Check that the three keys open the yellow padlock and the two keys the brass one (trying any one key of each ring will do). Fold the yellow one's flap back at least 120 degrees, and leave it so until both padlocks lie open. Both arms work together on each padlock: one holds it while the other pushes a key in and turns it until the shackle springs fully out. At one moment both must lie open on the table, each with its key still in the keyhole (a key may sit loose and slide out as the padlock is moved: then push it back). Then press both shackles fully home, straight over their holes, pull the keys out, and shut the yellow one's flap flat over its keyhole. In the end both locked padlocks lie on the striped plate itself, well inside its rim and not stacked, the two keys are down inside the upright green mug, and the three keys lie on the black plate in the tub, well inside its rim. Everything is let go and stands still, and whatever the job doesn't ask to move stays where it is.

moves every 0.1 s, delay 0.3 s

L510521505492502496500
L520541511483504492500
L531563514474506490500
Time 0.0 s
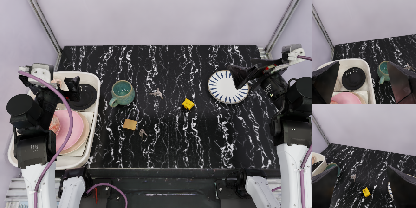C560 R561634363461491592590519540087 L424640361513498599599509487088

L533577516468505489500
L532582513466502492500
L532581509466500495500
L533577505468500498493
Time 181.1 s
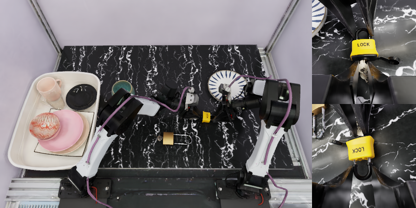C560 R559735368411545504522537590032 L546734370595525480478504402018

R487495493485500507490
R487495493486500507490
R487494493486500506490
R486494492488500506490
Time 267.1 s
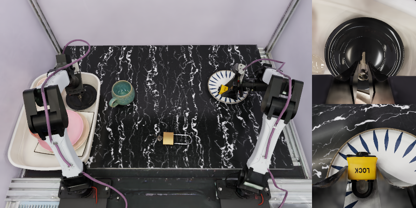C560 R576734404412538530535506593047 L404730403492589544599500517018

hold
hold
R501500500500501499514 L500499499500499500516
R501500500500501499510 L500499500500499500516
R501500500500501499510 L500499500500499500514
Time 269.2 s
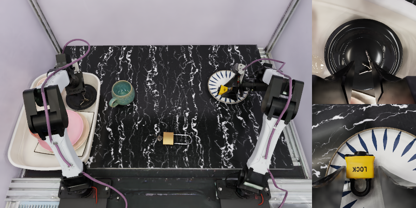C560 R576734404413539531536505593057 L404730404492589545598500518033

R499447499504498500500 L501436493506500501500
R494448494505497500500 L501439490505500501500
R484457485505496500500 L507447486503503500500
R477465481505495499500 L514454482502506499500
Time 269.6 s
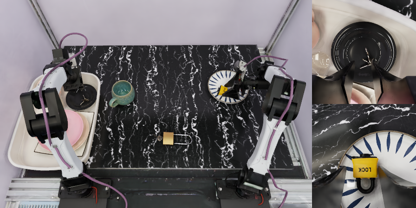C560 R576728402413540530536510593057 L404719405491587549598500518033

R479478484504495500500 L514469482500506499500
R474484483503494500500 L527478481501512498500
R474489483503494500500 L537486480502518497500
R477492483502495500500 L540492481502519496500
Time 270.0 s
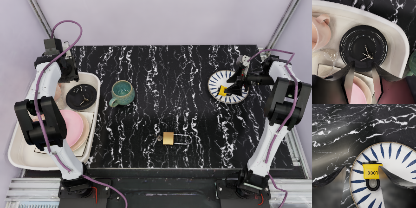C560 R574715397413540529535507594057 L404702404491583555598499517033

R476488484505495499500 L547498478502523495500
R475486485506495499500 L549502478502524495500
R479490487505496499500 L542506480501521496500
R477491486505496500500 L545504481503523496500
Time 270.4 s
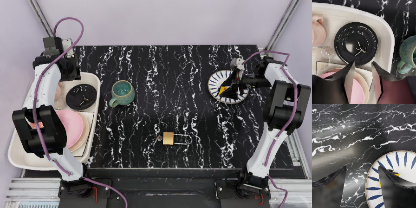C560 R566712391412541524530508595057 L411695401499580559600497506033

R476493485505496500500 L547502483506524496500
R479496487504497500500 L541503484505521496500
R476495486505496500500 L545503483506523495500
R475496486505496500500 L546503484507524495500
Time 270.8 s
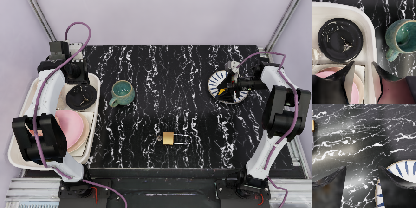C560 R559710384412542521526506596057 L422696395513580559599493489033

R479498488505496500500 L540506485506521496500
R477499486505496500500 L544506482507523495508
R476500486505496501500 L545506482508524495508
R479502488504497501500 L540507483507522495506
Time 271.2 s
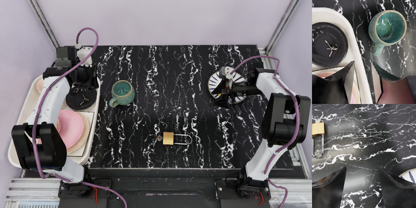C560 R552709376411543518522505597057 L433696390526576559595490471033

R477502487505496501506 L543507482507523495507
R477503488506496501506 L545507482508524494506
R479504489505497501505 L540509482506521495505
R478504488505496501500 L543510480507523495507
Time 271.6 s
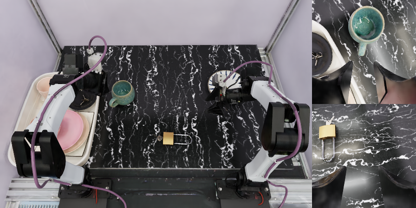C560 R546710369411543515519505598058 L444697385540572557588488454041

R477505489506496502500 L544510479508524494507
R480505491505497502500 L539510481507522495505
R478507488505497502500 L542511478507523494507
R478507490506497502500 L543510478508524493507
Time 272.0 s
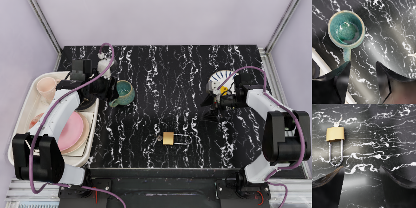C560 R539712362411544512515503599063 L454698381552568552578488439050

R480507492506497502500 L538511478507521494505
R478508491506497503500 L540512476507523493507
R478509491506497503500 L541512476508523493507
R480508492506497503500 L537511477508521493505
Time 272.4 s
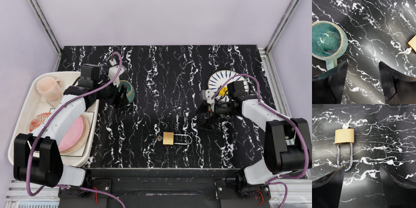C560 R533716355410543509512503599063 L464701376564563545565488425059

R479509493506497504500 L539514474507523493507
R478510495507498504500 L540515473508523492506
R480510495506498504500 L536515475507522493505
R481511499507498504500 L538521471506523493505
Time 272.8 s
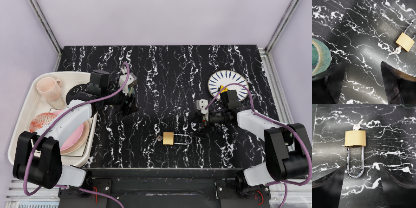C560 R528720348410543506508503600063 L474704370574557536550489414066

R482510506508499504500 L538524471505523493505
R484511507507499504500 L535525471505521493500
R485514507505499503500 L535527468504522493500
R488515508504500503500 L534527468505522493500
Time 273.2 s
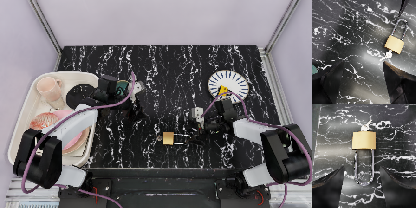C560 R524725343409542505506502600063 L484707364582551526534493406074

R489513509505500503500 L533525469505521493500
R491508508504500502500 L529529469505519493500
R492502509505499502500 L524528472504516494500
R493499509505499502500 L520526475504514494500
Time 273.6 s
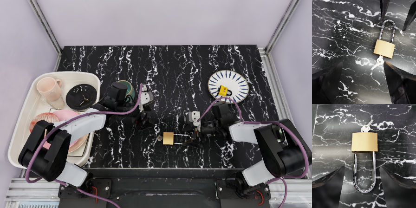C560 R521730342409541505506501600063 L494713358588546513517495402076

R494499507504499502500 L517522478503512495500
R494500506503499502500 L512516481503510496500
R494500505502498502500 L508515483502508497500
R495501504 L505516484501507498500
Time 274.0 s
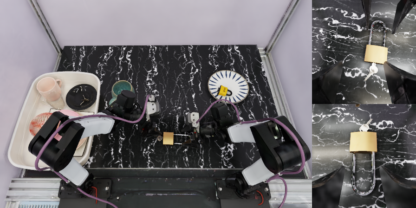C560 R520731343409541507507499600063 L501720352591542503505498400076

R497500503 L504520483499507499500
R497496504502499502500 L503522482498506499500
R497495503502499502500 L502521482498506499500
R497495502 L502520482498506499500
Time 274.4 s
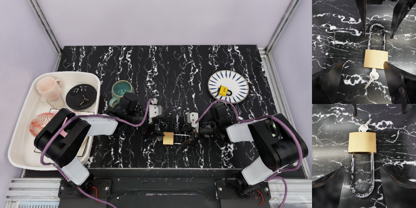C560 R520732344409540507507499600063 L504722352592539502502501400076

R498496501 L502518482498506500500
R498497501 L501515482498505500500
R499497501 L500513482498505500500
R499498500 L499512483498505500500
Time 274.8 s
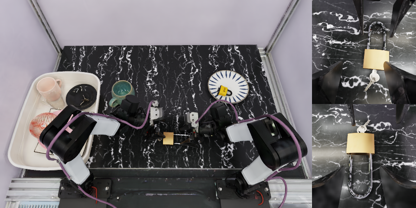C560 R519732344408540507507497600063 L505726351592539501500501400076

L498512484497504500500
L497513483497504501500
L497513483496504501500
L498511484497504501500
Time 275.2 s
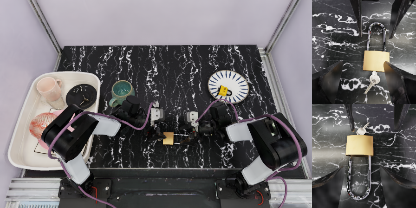C560 R519731345408539507506496600063 L505726351592538501500503400076

L499506490498503500500
L500501495
hold
hold
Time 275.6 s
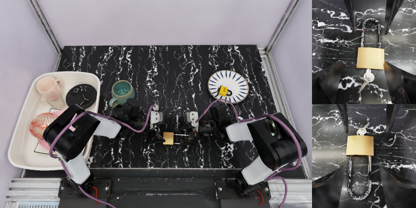C560 R519731345408538507506496600063 L505729348592539497497500400076

hold
hold
hold
hold
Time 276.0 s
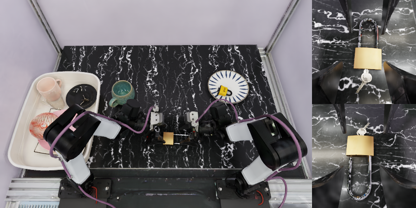C560 R519731345408539507506497600063 L505729347592538496496500400076

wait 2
R499506498 L506505498500501501500
R498510497500501499500 L510509496499502501500
R497513496 L513512495499503501500
R498514496501502499500 L514511498
R499512499502503499500 L513505503501501499500
R500510502502504499500 L512502506
R500509504503503499500 L510501509502499498500
R501509504503503499500 L509502510
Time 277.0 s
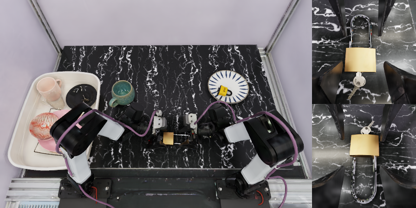C560 R518734343408539505505500600063 L507734343591540491492497400076

R502510503503503499500 L508502509
R502510503503503498500 L508501509
R502507503503502498500 L507500508
R502506503503502498500 L506500507
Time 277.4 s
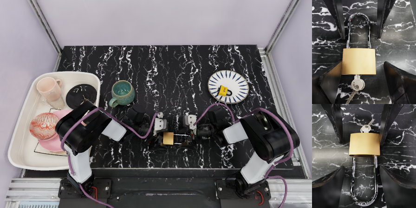C560 R517736343408538506506500600063 L508736343591540490491497400076

R503506502502502498500 L505500506
R503506502502502498500 L505500506
R503506502502502498500 L505500506
R503506502502502498500 L504499506
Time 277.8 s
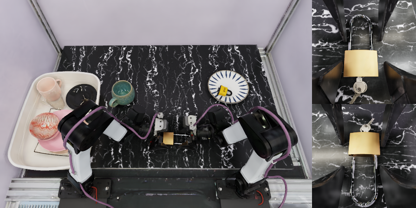C560 R517737343408538506506499600063 L508737343592539491490499400076

R503506501502502498500 L504499506
R503506501501502497500 L503500505
R503506501501502497500 L501500503
R503506501500502497500
